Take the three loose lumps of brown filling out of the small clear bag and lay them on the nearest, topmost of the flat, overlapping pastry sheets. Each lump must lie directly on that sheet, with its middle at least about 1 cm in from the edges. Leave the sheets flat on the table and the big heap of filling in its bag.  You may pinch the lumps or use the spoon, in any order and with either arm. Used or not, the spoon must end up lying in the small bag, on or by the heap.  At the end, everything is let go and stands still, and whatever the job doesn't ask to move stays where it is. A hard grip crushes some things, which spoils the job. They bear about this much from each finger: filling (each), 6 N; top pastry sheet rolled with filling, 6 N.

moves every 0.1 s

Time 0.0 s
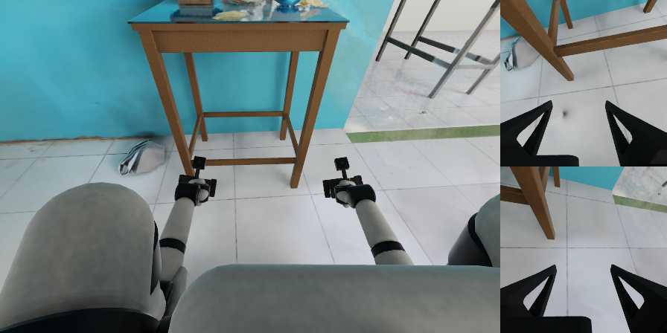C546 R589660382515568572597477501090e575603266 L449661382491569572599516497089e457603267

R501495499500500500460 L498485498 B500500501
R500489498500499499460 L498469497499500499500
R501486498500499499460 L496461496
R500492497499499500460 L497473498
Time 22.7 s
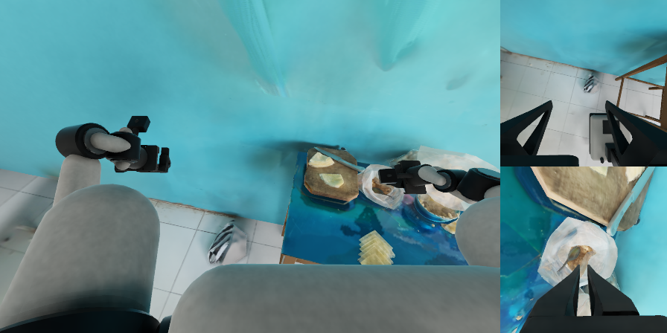C546 R621636364487586550500449586012e621564255 L430608358500582558600500500089e433593261

R497507511
R499506509
R498503506
R498503505
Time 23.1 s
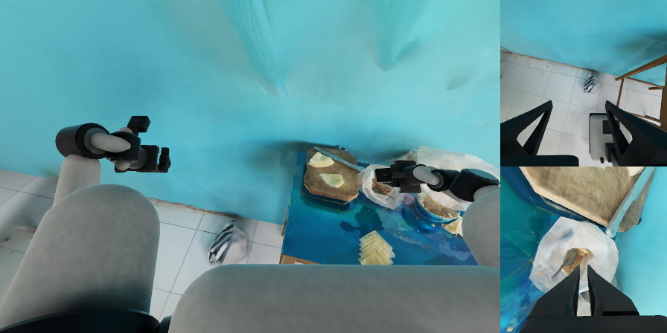C546 R620639367487585551501449586012e618568257 L430608358500582558600500500089e433593261

R499505504
R498506504
R498506504
R498503504
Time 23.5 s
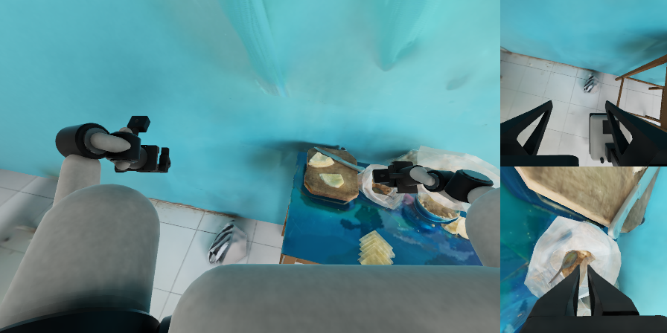C546 R620641368487585551501449586012e617570259 L430608358500582558600500500089e433593261

R499500502
hold
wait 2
R499504503
R499509505
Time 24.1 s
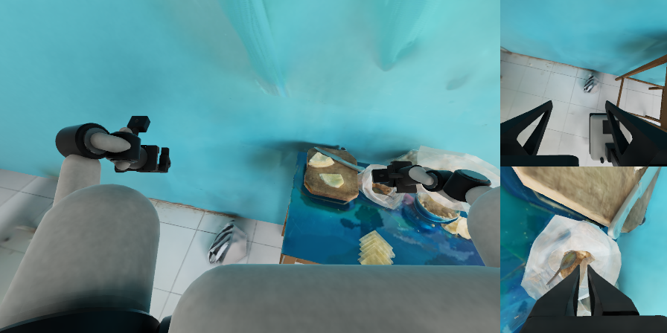C546 R620642369488585551500449586012e616570259 L430608358500582558600500500089e433593261

R497512507
R497511507
R497507507
R498505506
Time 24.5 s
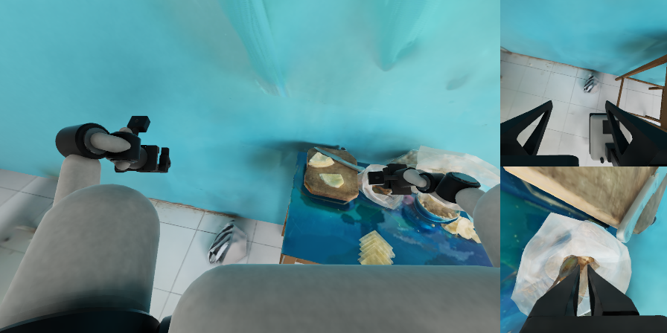C546 R620647371488586550501450586012e613574263 L430608358500582558600500500089e433593261

R498504505
R498505505
R498503503
R498503503
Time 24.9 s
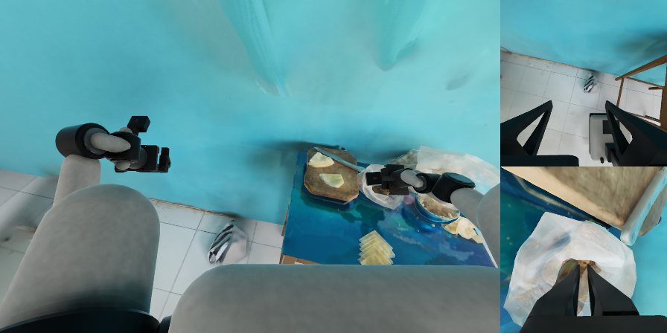C546 R620649372488586550501450587012e612575265 L430608358500582558600500500089e433593261

R498504504
R498504504
R498501503
R499498502
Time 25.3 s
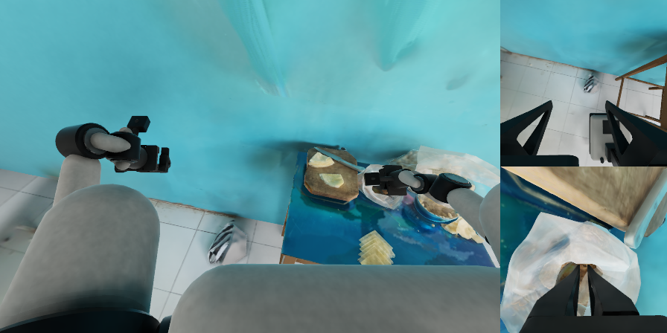C546 R619650373487586549501450587012e611576266 L430608358500582558600500500089e433593261

R500498501
hold
hold
R499500502
R499502504
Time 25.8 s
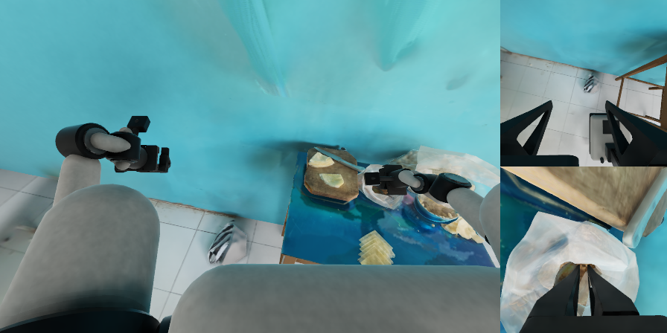C546 R620650373488586550501450586012e610576266 L430608358500582558600500500089e433593261

R498502504
R497502504
R498501502
hold
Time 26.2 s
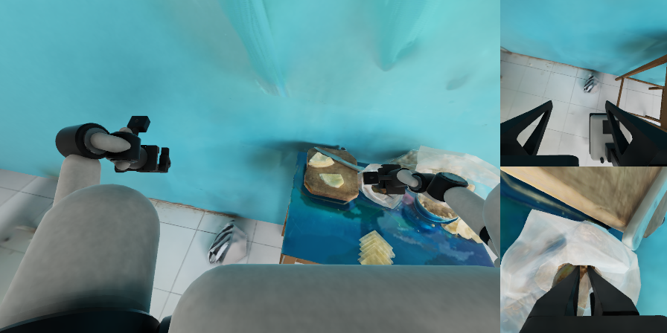C546 R619651375488586550501450586012e609577268 L430608358500582558600500500089e433593261

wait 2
R498501500
R497501500
R498501500
hold
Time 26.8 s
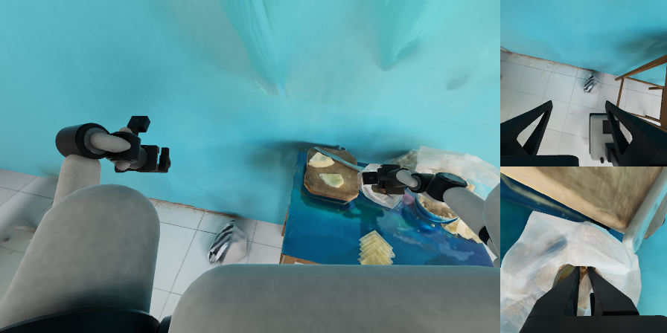C546 R619651375488586550501449586012e609577268 L430608358500582558600500500089e433593261

hold
hold
hold
R499500500
R499501500
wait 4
R500500500500500500494
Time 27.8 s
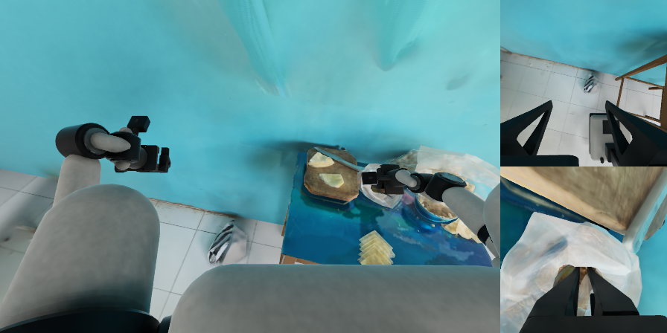C546 R619651375487585550501449586010e609577268 L430608358500582558600500500089e433593261

R500500500500500500494
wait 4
R500499500500500500508
hold
hold
hold
R502498497
R503497495499501500500
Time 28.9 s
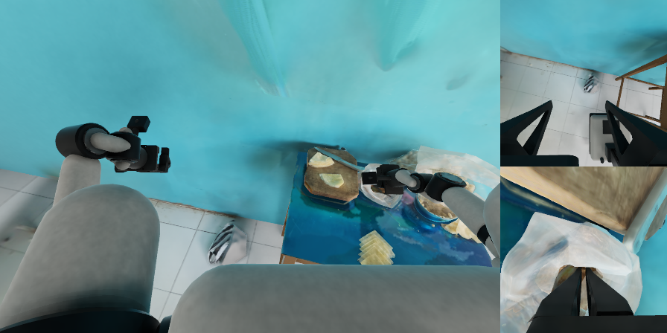C546 R619651375487586550500449586006e609577268 L430608358500582558600500500089e433593261

R504497493
R504495495
R504492496
R505489496
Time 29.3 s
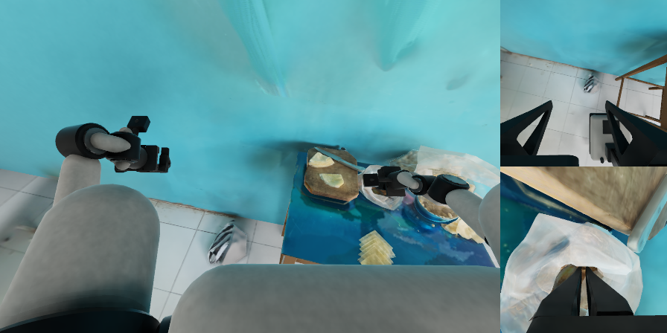C546 R618651372487586549501450587006e611576265 L430608358500582558600500500089e433593261

R506486496
R506485496
R505491497
R503496498
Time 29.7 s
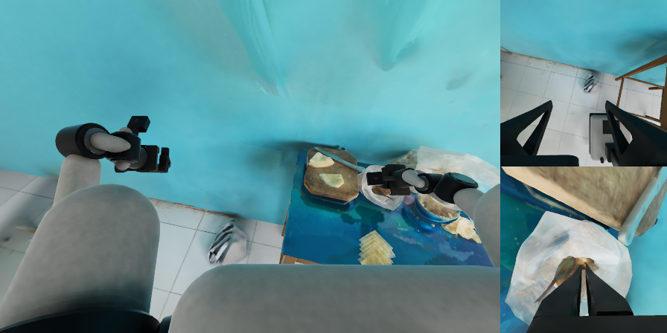C546 R619648371487586550500450587006e613574263 L430608358500582558600500500089e433593261

R500500500
R500500500
hold
R501498501
R502497501
R502494503501500500500
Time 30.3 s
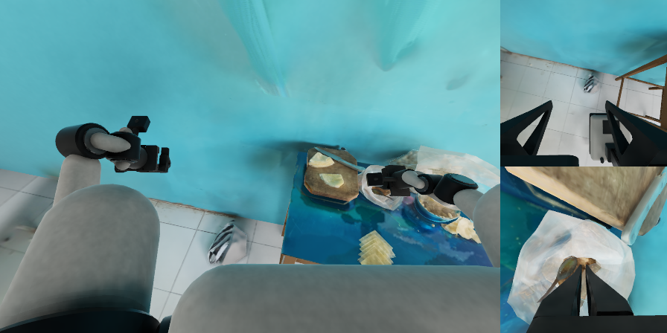C546 R620648370488586549501450587006e613574263 L430608358500582558600500500089e433593261

R501492504
R502490505
R503490505
R502491505
R502493503
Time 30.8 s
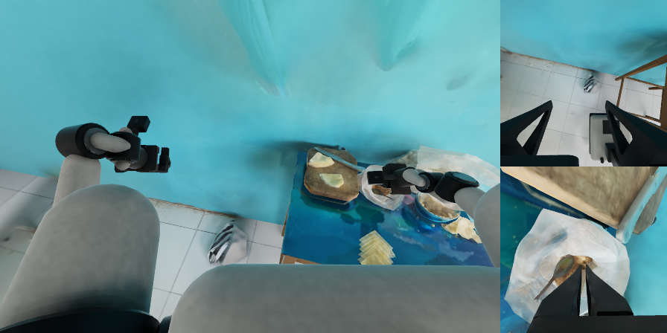C546 R620647371488586550501450587006e613574263 L430608358500582558600500500089e433593261

R501495502
R501495502
R501495502
R501495502
R500496502
R500497501
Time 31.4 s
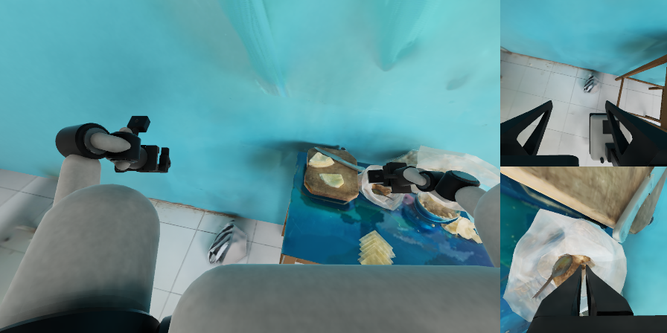C546 R620646372488586550501450586006e613573263 L430608358500582558600500500089e433593261

hold
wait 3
R501493497
R502487493
R503485485500502500500
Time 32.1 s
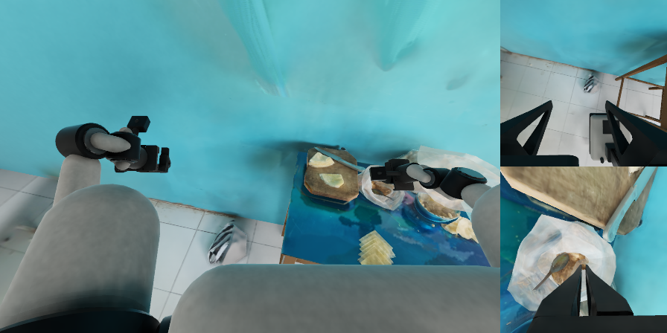C546 R620640371487585551501448586006e616571260 L430608358500582558600500500089e433593261

R502488476498504500500
R497496470496510502500
R494502467494515504500
R489507465493517506500
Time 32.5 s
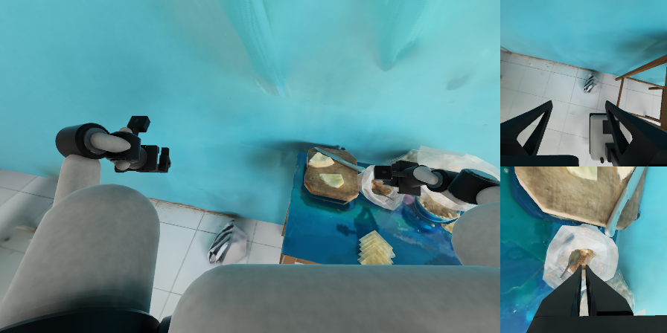C546 R617636361490586549518453586006e621564252 L430608358500582558600500500089e433593261

R489510465493517506500
R489509465494517505500
R489510465493517505500
R487512463492517506500
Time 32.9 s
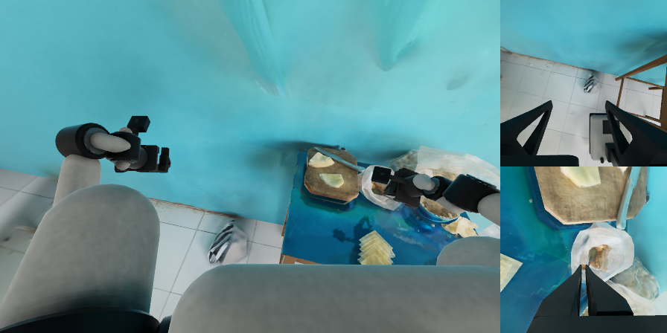C546 R613636350495589546542460582006e622563244 L430608358500582558600500500089e433593261

R487511463493518507500
R487508466494518507500
R487507467494518507500
R488504469494518507500
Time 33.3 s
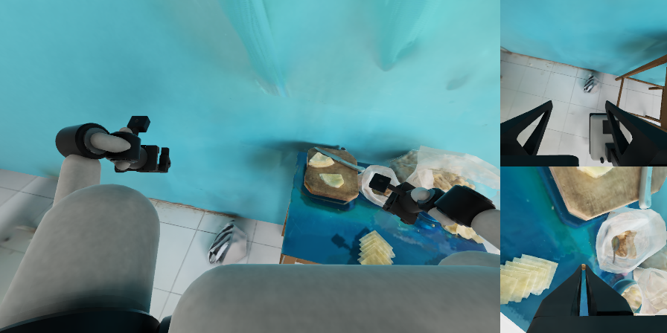C546 R608638339497592540562470573006e619570237 L430608358500582558600500500089e433593261

R489503470495518507500
R489502470495518507500
R489502470495519506500
R489502471495519506500
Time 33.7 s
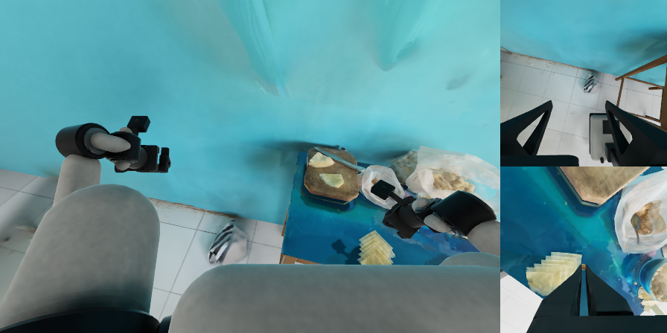C546 R601639325496595532583485554006e614578230 L430608358500582558600500500089e433593261

R488501472496518507500
R491500472496518505500
R490504468494518505500
R489506469494517506500
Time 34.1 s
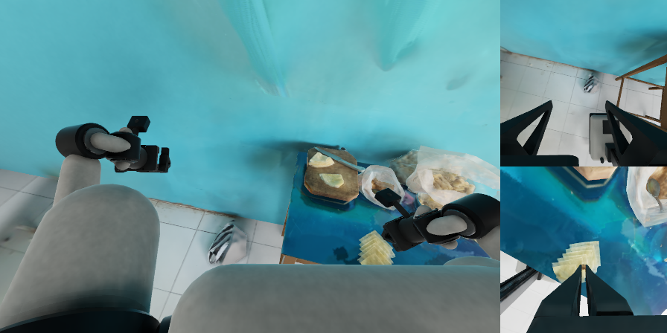C546 R596639314495596528595495532006e611580226 L430608358500582558600500500089e433593261

R491506473495516505500
R495505482497510503500
R495509487498504502500
R495512488
